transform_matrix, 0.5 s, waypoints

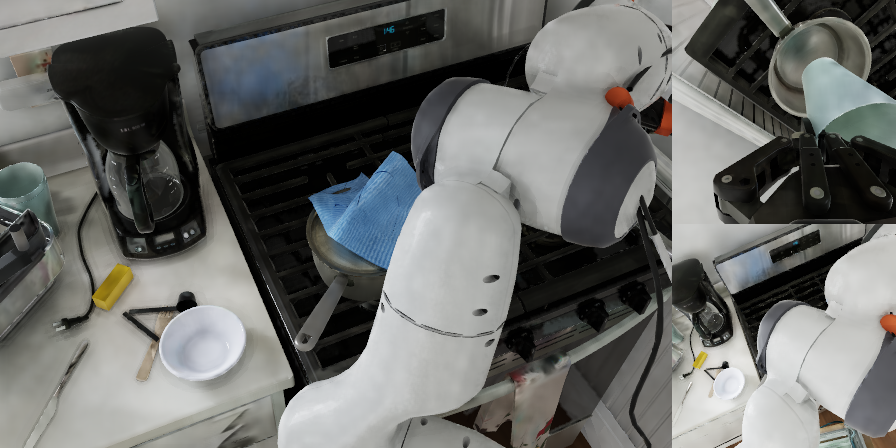R 476 -559 220, 32 -5 -95, 53 84 14, 5. Camera -243 115 969, 64 -14 -76, -22 -98 -1
matrix: -0.785 0.531 0.319 0.476 0.547 0.836 -0.045 -0.559 -0.291 0.139 -0.947 0.220; gripper: 0.005

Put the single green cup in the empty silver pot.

matrix: -0.784 0.529 0.326 0.476 0.540 0.839 -0.065 -0.559 -0.308 0.125 -0.943 0.172; gripper: 0.000
